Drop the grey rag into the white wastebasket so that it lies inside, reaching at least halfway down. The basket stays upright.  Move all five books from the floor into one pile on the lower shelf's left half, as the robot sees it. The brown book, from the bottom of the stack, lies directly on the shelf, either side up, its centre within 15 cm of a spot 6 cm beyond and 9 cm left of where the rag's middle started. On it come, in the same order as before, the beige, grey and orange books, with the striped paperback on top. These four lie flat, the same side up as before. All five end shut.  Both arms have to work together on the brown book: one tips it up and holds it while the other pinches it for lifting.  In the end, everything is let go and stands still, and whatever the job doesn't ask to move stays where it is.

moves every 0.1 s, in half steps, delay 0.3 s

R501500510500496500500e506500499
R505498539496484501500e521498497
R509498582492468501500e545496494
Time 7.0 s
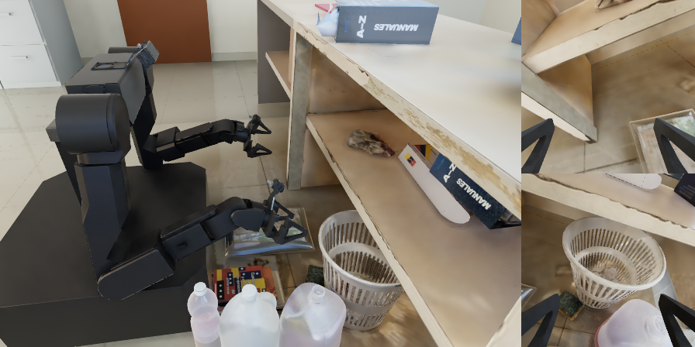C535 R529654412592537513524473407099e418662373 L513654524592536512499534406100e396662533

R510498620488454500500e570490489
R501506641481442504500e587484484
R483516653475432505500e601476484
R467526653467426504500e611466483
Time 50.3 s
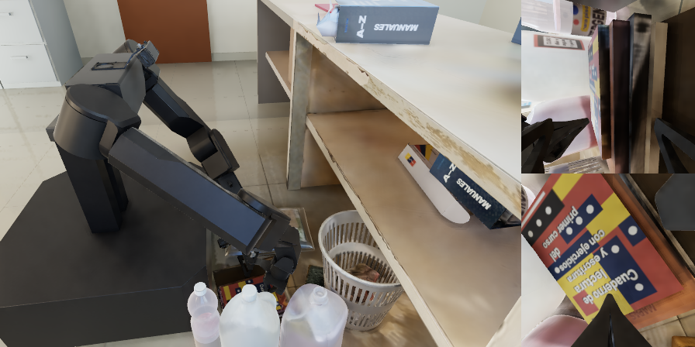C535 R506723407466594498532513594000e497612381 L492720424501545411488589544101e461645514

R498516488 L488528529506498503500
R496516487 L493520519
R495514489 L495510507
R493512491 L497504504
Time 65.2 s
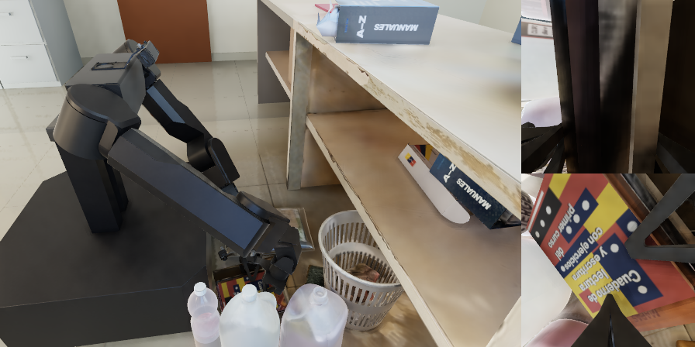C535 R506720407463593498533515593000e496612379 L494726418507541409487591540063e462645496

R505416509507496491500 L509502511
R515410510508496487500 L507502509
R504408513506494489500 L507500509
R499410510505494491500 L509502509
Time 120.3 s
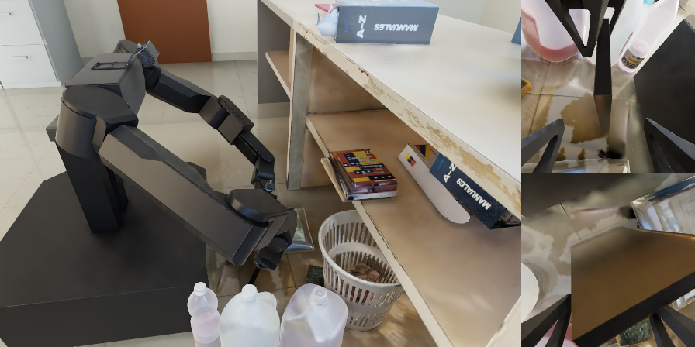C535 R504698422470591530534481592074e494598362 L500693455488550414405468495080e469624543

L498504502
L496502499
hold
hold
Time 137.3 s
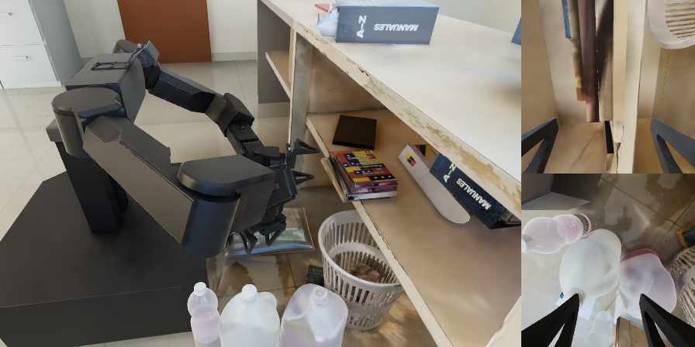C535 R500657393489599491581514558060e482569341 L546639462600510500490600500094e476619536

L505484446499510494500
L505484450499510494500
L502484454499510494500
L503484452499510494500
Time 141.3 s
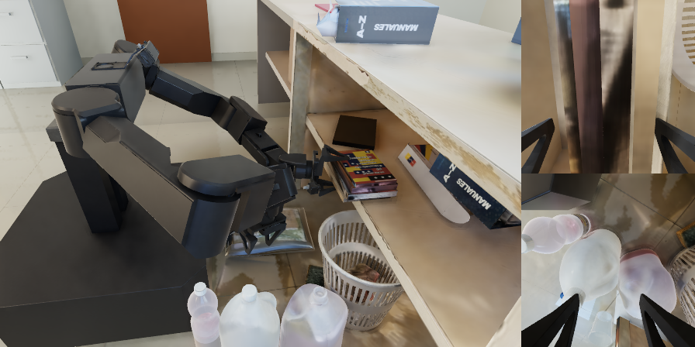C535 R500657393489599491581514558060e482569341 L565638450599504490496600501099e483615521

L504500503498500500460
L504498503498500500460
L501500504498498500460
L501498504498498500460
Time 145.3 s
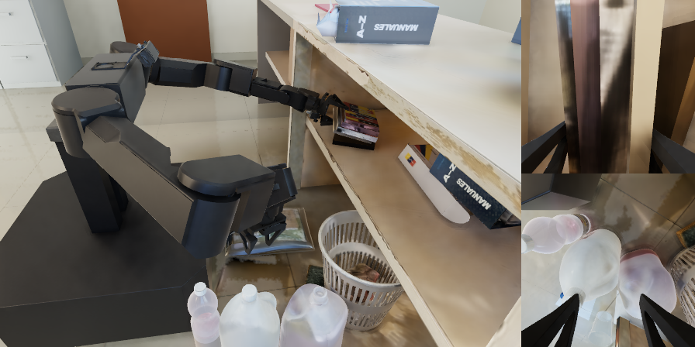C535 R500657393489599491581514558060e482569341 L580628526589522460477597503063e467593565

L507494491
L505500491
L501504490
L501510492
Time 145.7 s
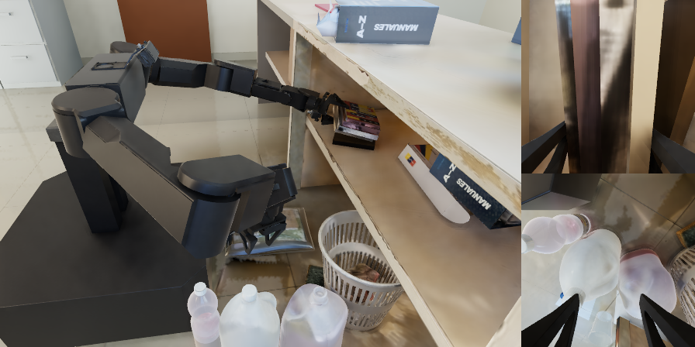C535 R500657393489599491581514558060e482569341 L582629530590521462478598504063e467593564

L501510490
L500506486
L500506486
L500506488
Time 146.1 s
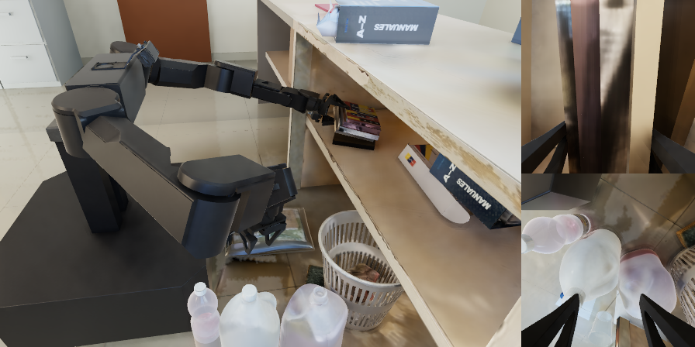C535 R500657393489599491581514558060e482569341 L582629530590519462480598503063e467594564

L500506488
L500506488
L500506488
L499506490
L499506494
L499506494
L499504494
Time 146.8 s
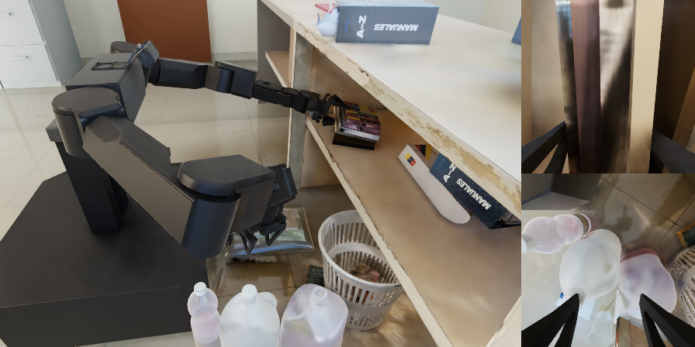C535 R500657393489599491581514558060e482569341 L583629530591519462481598503063e468594563

L499504494
L499502494
L499502496
L499500496
L499500496
L499500496
L499502496
L499502496
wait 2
L499500496
hold
L503494496499500504514
L505488497501500508512
L505490497502500514520
L509472507502498512511
L509474507504498513514
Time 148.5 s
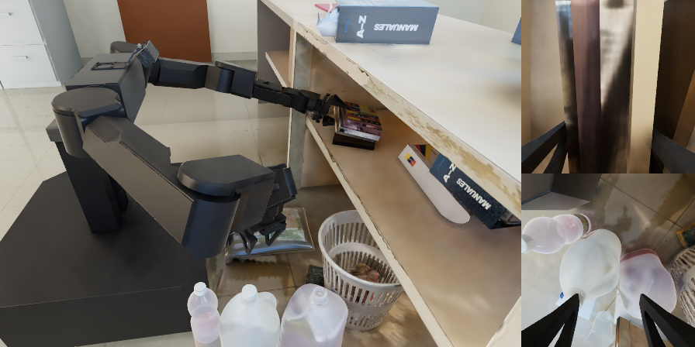C535 R500657393489599491581514558060e482569341 L582631529590522462478597504068e468594563

L509478509504498515509
L507480511502498514514
L504484515502496514510
L484486514502494512506
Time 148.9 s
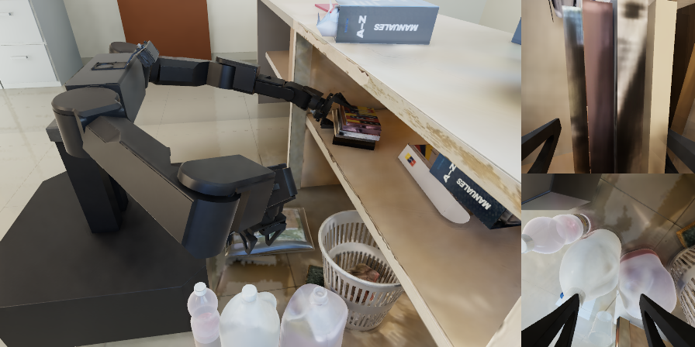C535 R500657393489599491581514558060e482569341 L583631527586532461467594506086e470590562

L464490515505494511500
L440488512501498508500
L431484519501498504500
L428476523501496496500
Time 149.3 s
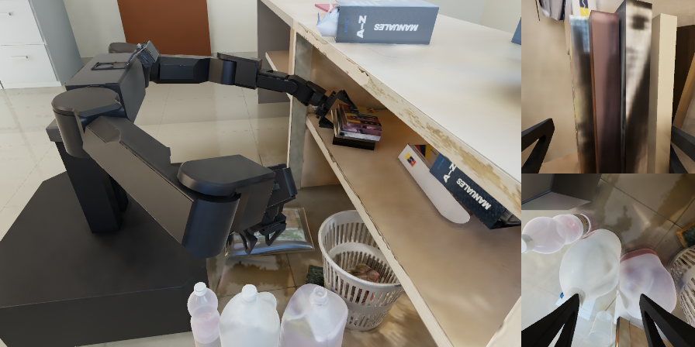C535 R500657393489599491581514558060e482569341 L581630524582544462456589508100e470586562

L430470525499494494500
L436480528499494494500
L446488527499494494500
L456488528499492494500
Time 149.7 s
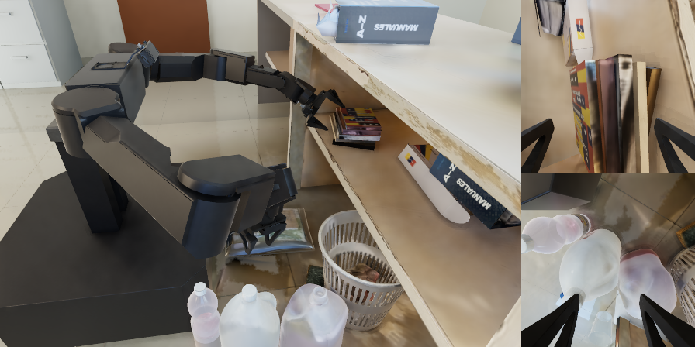C535 R500657393489599491581514558060e482569341 L570627519579546460454588510101e464584569

L463488533499492494500
L471490538499492496500
L478494543500490498500
L484496544500490498500
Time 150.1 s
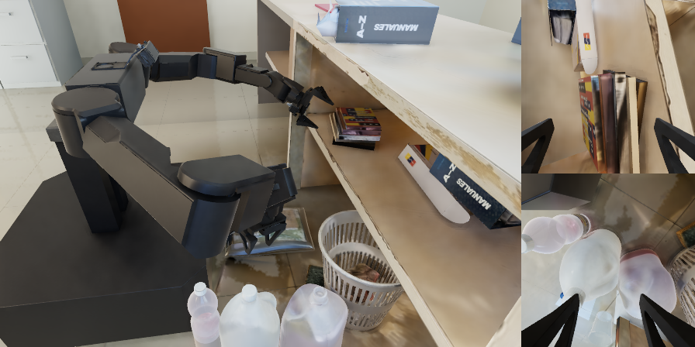C535 R500657393489599491581514558060e482569341 L559623515581541458459591510101e457585575

L486496544500490498500
L486498546500488498500
L488498547500488498500
L488498545500490498500
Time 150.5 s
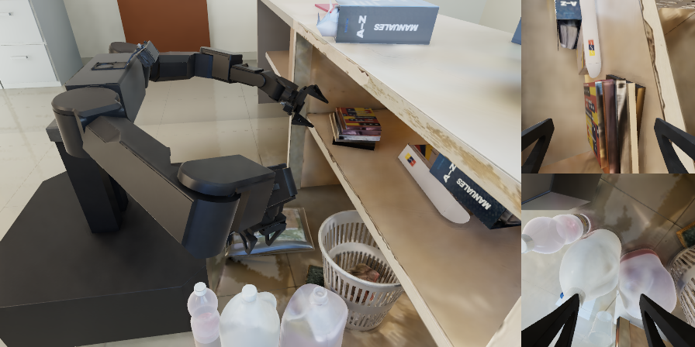C535 R500657393489599491581514558060e482569341 L554621514582539457461592509101e453585578

L492500547500490500500
L497502550500488500500
L503502553502488500500
L503504551502488500500
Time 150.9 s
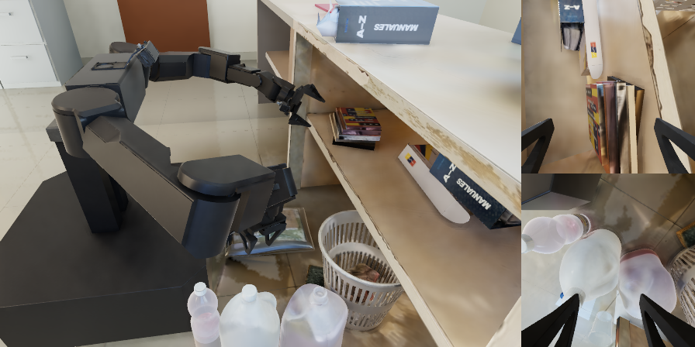C535 R500657393489599491581514558060e482569341 L552620513582537457463593509101e452585579

L503502551502488500500
L503504551502490500500
L503504541502492500500
L503504523
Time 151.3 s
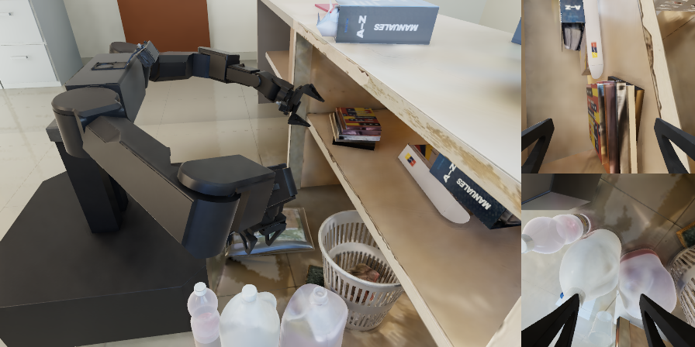C535 R500657393489599491581514558060e482569341 L551620513583537457463593508101e451585579

L503502510
L503500508
L501502506
L501500504
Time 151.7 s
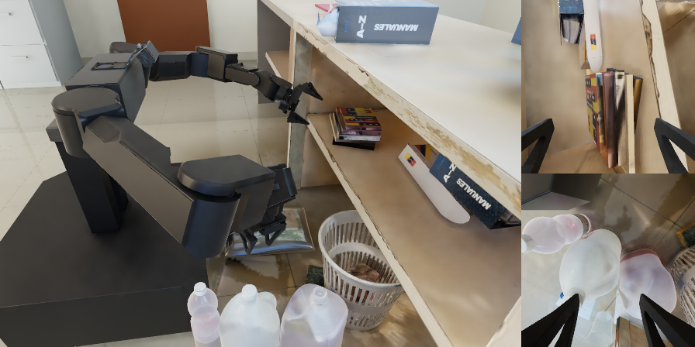C535 R500657393489599491581514558060e482569341 L551620517584537460463593508101e449585580

hold
hold
hold
hold
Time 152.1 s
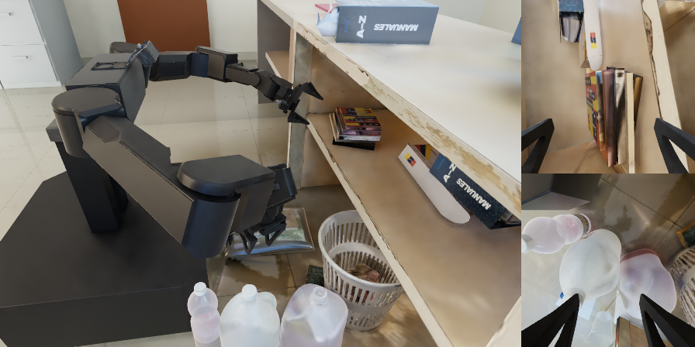C535 R500657393489599491581514558060e482569341 L551620518584537461463593507101e449585580

hold
hold
hold
hold
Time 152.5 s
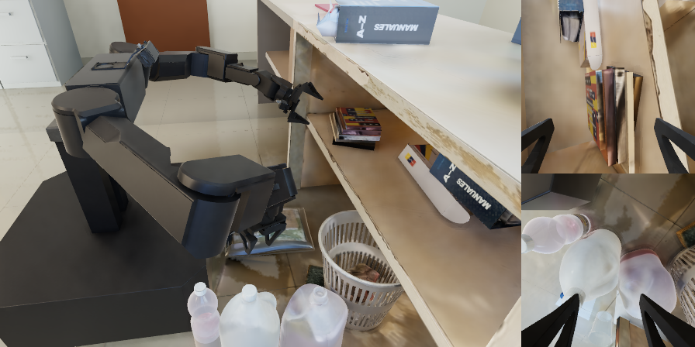C535 R500657393489599491581514558060e482569341 L551620518584537461463593507101e449585580

hold
hold
hold
hold
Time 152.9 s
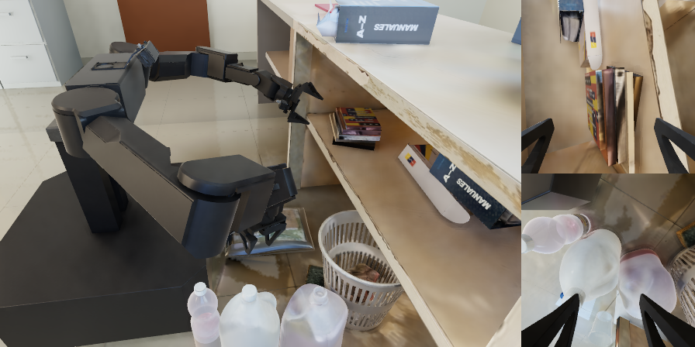C535 R500657393489599491581514558060e482569341 L551620518584537461463593507101e449585580

hold
hold
hold
hold
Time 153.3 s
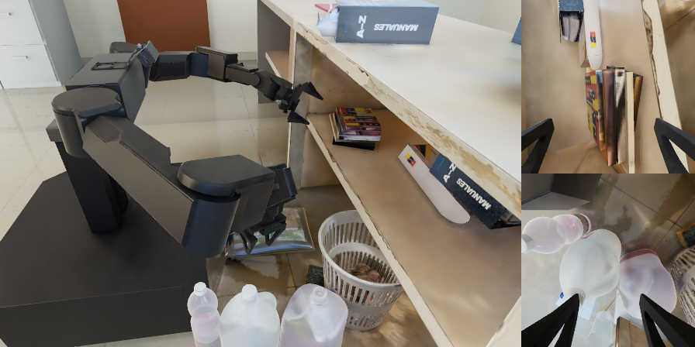C535 R500657393489599491581514558060e482569341 L551620518584537461463593507101e449585580

done
